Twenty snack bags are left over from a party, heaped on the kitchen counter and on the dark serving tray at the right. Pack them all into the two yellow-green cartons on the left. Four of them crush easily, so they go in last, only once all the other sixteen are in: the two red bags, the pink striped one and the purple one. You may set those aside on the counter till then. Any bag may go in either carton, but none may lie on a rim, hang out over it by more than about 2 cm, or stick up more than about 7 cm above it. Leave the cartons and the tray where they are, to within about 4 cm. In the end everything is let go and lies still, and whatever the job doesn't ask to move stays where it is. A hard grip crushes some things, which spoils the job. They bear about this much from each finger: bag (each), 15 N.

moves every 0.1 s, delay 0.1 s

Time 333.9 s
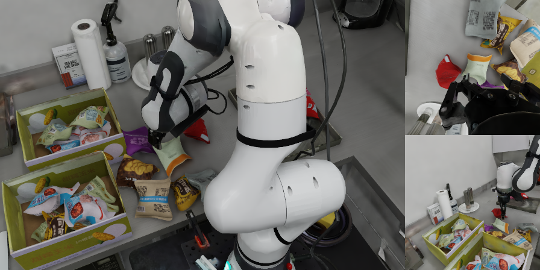C550 R474749453498600501431499427087e517594398

R499502501
R499502502
R499502502
R499502502
R499502502
R499502502
R499502502
R499502502
R499501502
R499502502
R499502501
R499502501
R499502501
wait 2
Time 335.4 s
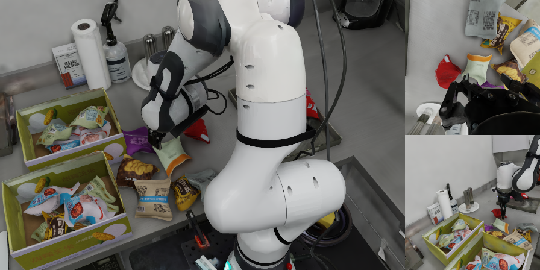C550 R473749454498600501431499427087e517594398

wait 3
R499503504500503498500
R497506508500507496500
R494513515500513491500
R491518519500517487500
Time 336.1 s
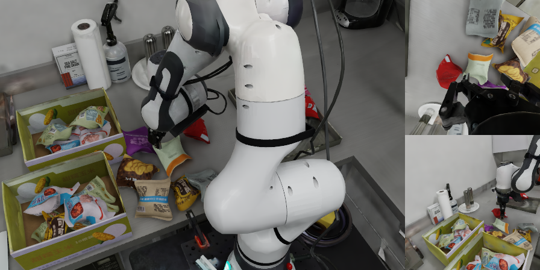C550 R474750455499600501429500430087e516595399

R489518519500516487500
R490517517500514488500
R495512512501509492500
R500507509501506494500
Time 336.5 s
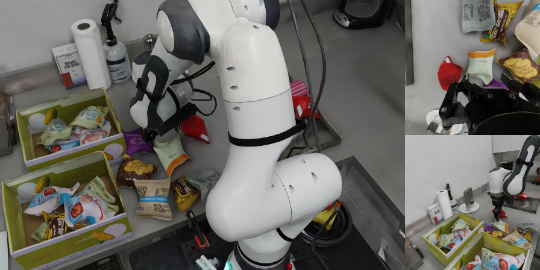C550 R470754460509600500420507440087e508600401

R503503505501503496500
R504500502500502496500
R503499501500502497500
R502499500500501497500
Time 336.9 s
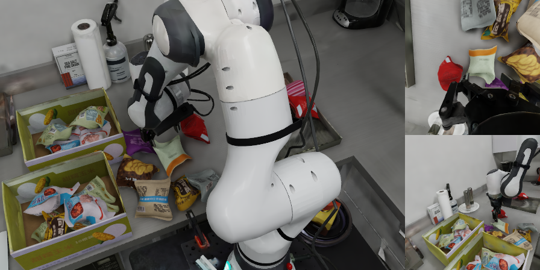C550 R470756461511599499418509443087e506602402

hold
hold
hold
hold
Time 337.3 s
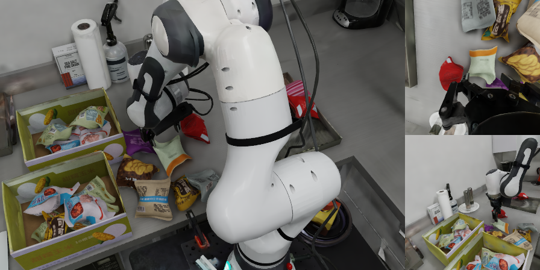C550 R471756461513599499418511443087e505602402

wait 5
R501503500
R501506500
R501509500
R501510500
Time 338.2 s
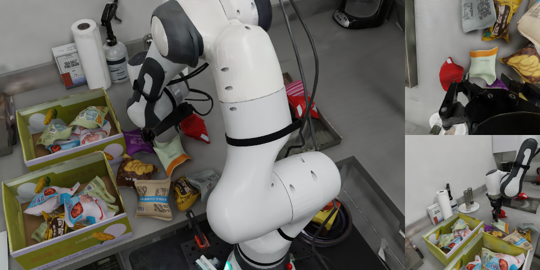C550 R471756461514599499418511443087e505602402

R501511501
R500511501
R499511502502501501500
R498511502
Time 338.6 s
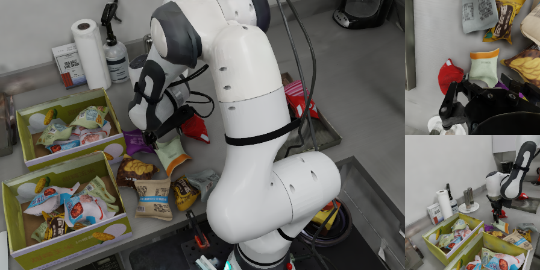C550 R472759461515599498419512443087e505604403

R497512502
R497510502
R497510502
R498510503
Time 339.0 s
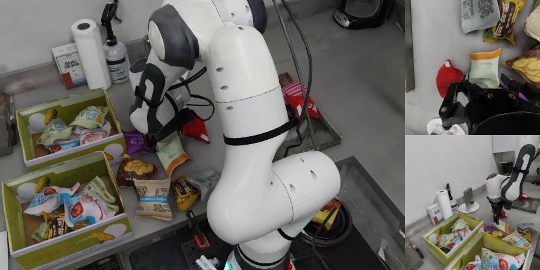C550 R473762460516599498418512444087e503606404

R498510503
R498511503
R497511503
R497512502
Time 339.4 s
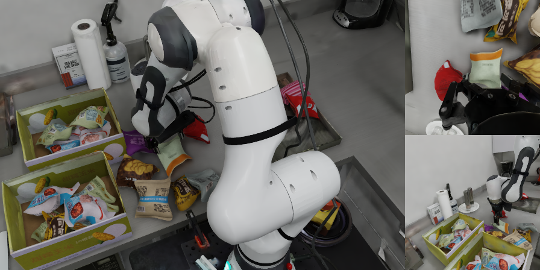C550 R473764460516599499418512444087e503607405

R497512502
R497512502
R497512503
R497512503
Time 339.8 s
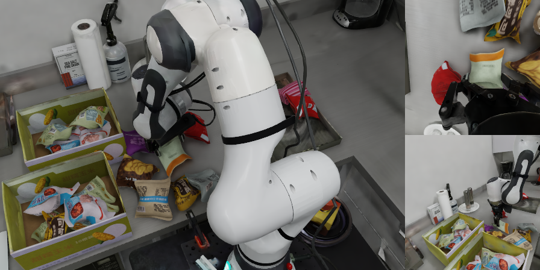C550 R474768460516599498418512444087e502610407

R497511503
R498511503
R498511503
R498512503
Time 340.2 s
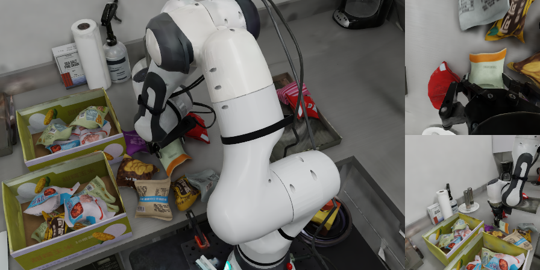C550 R474770460516599498418512444087e501612408

R497512502
R497510502
R496507502
R496504503
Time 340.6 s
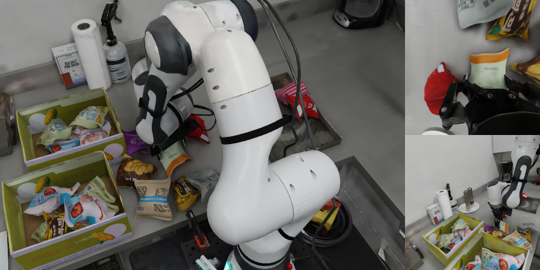C550 R475773460516599498418512444087e501614409

R496503503
R497502502
R497502502
R498502501
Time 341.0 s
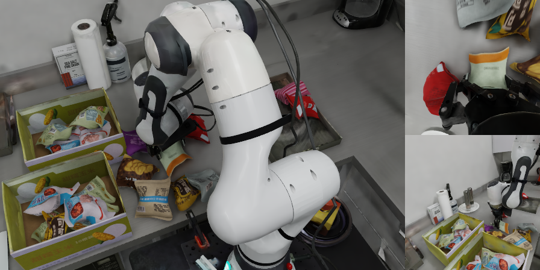C550 R474774461515599499418512444087e501614409

R499502500
hold
hold
hold
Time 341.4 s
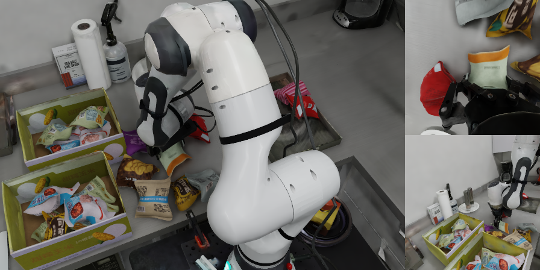C550 R474774461514599500418512444087e500615409

R500498499
R500498499
R500498499
R500498499
R500498499
R501498499
R501498499
R501498499
R501498499
R501498499
R501498499
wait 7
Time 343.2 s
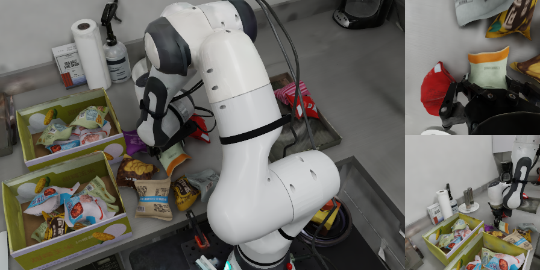C550 R474774461514599500418512444087e500614409

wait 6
R500501500500500499491
R500501500500500499491
R500501500500500499493
hold
hold
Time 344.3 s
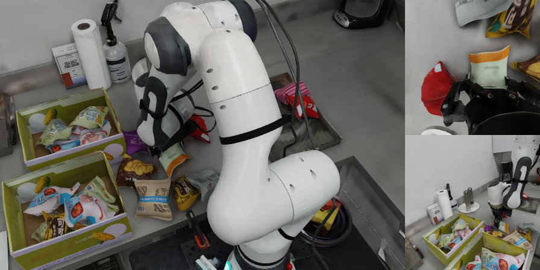C550 R474774461514599500418512444078e500614409

hold
hold
hold
hold
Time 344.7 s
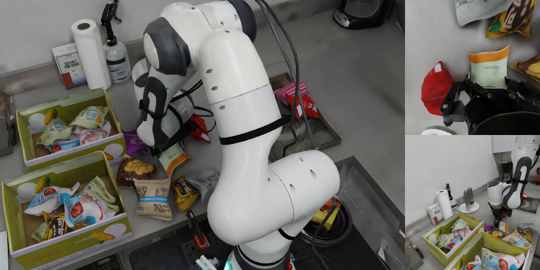C550 R474774461514599500418512444078e500614409

hold
R500501501500500500506
R499501501500500500506
R499501501500500500506
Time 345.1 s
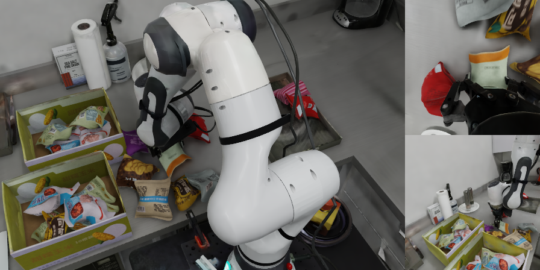C550 R474774461515599500418512444080e500614409

hold
R499501502500500501493
R499501502500500501493
R499501502500500501495
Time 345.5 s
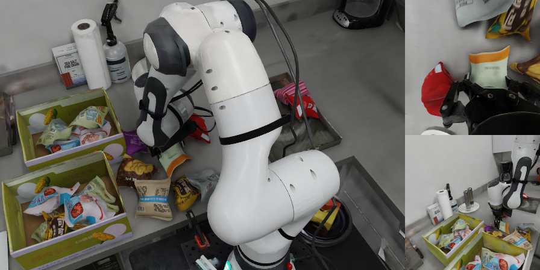C550 R474774461515599500418512444080e500614409

hold
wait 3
R499501501500500501506
R499501500500500501506
hold
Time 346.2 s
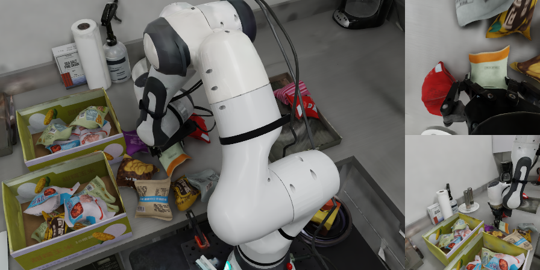C550 R474774461515599500418512444081e500614409

hold
R498500499500499501494
R498499499500499501494
R498499500500499500495
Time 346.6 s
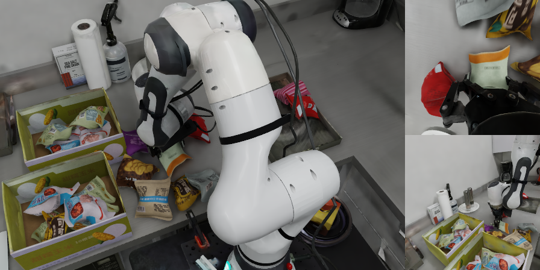C550 R474774461515599500418512444080e500615409

R500500500
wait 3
R500499499
R500498499
R500495499
R500493499
R500488499
R500483499
R500471499
R502461498
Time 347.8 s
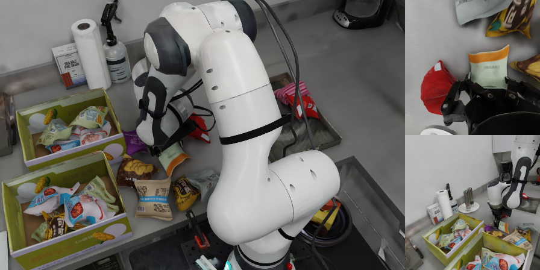C550 R473773462514599501418512444077e501614409

R505447496
R507436493
R508436491
R508440489
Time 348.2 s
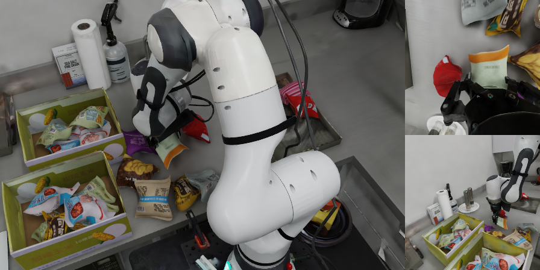C550 R472762464514599502419513443077e503607405

R508458487497501499500
R508474486497502499500
R508486486497502500500
R507492488497502500500
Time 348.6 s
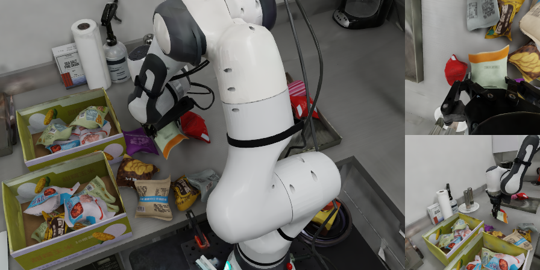C550 R472751464514599502419513443077e507600400

R506493489
R505492491
R504491493
R503492495
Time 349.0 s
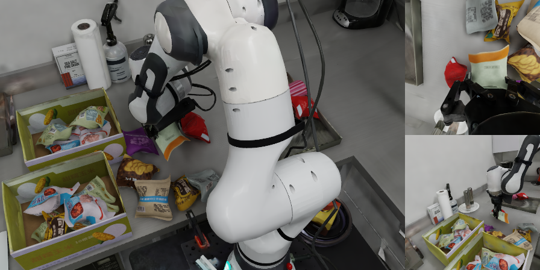C550 R473751462514599500418512444077e507599400

R502495497
R501498498
hold
R500502501
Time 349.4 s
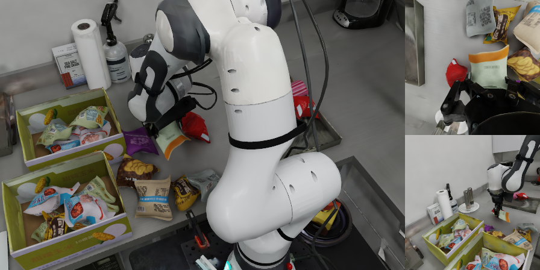C550 R474749461514599500418512444077e508597398

R499502502
R499502502
R499502502
R499502502
R499502502
R499502502
R499502502
R499502502
R499502502
R499502502
R499502502
R499502501
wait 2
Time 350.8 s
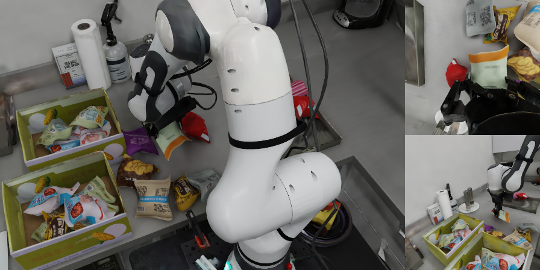C550 R474749461514599500418512444077e508597398

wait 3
R499487500
R497474500
R479458501500503500500
R462444501501506501500
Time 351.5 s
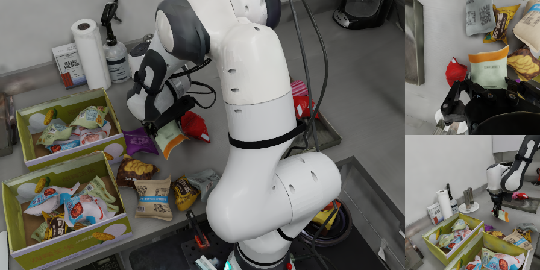C550 R472748462514599500418511444077e508597398

R438449502501510502500
R422461502502515503500
R411475502502518503500
R407486503501520503500
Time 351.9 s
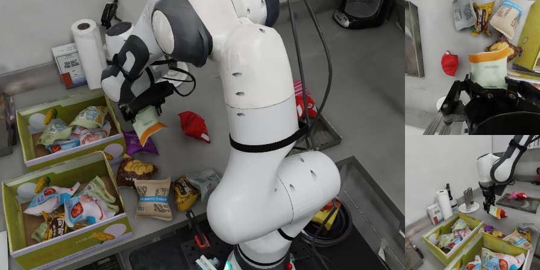C550 R454734464510600500413508451077e506594394

R405493507501521503500
R405497511501522503500
R404498513501522503500
R403498514501522503500
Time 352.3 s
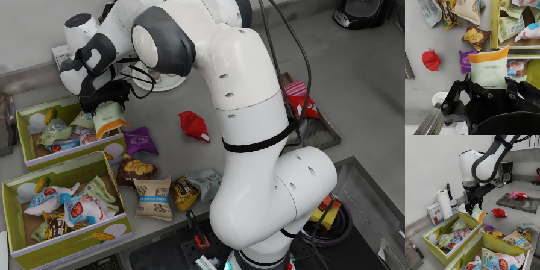C550 R425728464505600499405504468077e496601394

R404502513501522503500
R404505512501521503500
R421526503501516501500
R437545496501510500500
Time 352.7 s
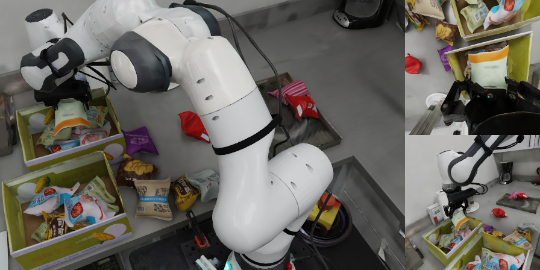C550 R398727466499600499401499486077e484614397

R458564489501507499500
R473573486502505498500
R483563489503504498500
R486551492504504499500
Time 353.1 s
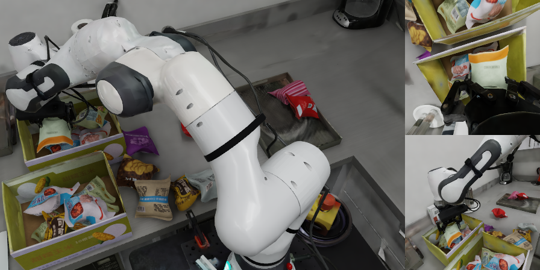C550 R385744460500600497400499490077e475629398

R490529499504503500511
R492512504504503500511
R495502507504503500508
R496498507504503500500
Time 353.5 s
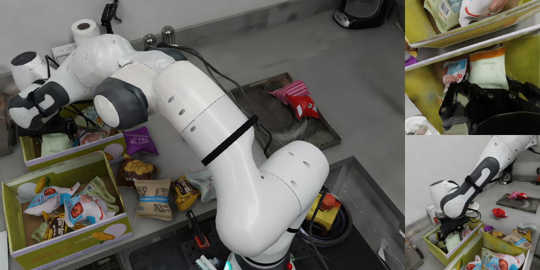C550 R383754457500600496400499491088e472637398

R498499505504503499500
R499501504504503499500
R499502502503502499500
R499502501503501499500
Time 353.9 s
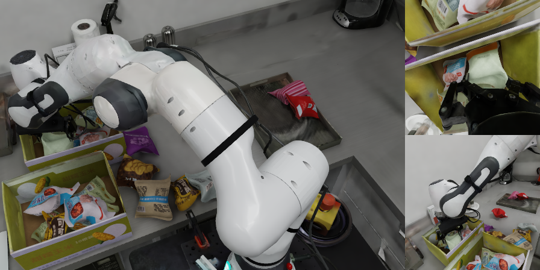C550 R383754458500600498400499492088e472637398

hold
hold
hold
hold
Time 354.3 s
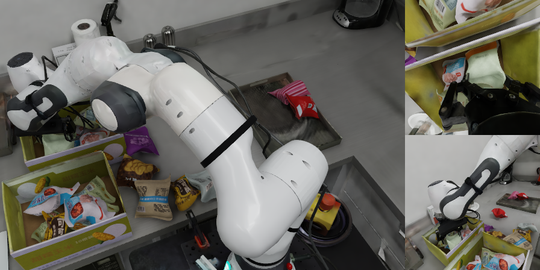C550 R382754459500600500400500493088e471637397

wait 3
R500487500
R500475500
R503449499
R507427496
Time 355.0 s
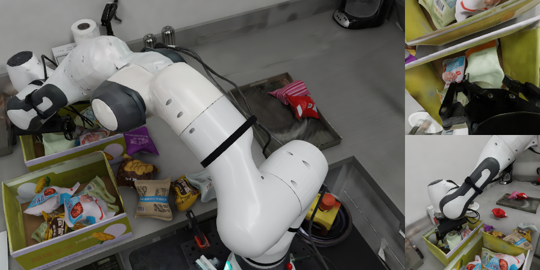C550 R381752460499600501400500493088e471635397

R524412489498503499500
R541406481497507498500
R567421471496515497482
R587439463495521497482
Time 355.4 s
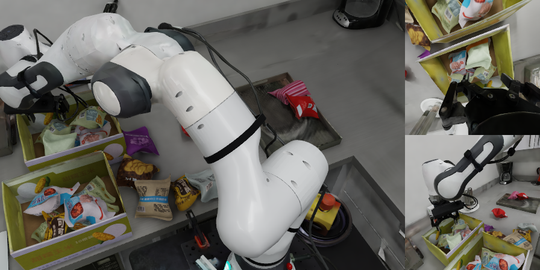C550 R383729462498600504400498497086e476621394

R603466456495525498486
R610486454496527499500
R612502452496528500500
R612510451497528501500
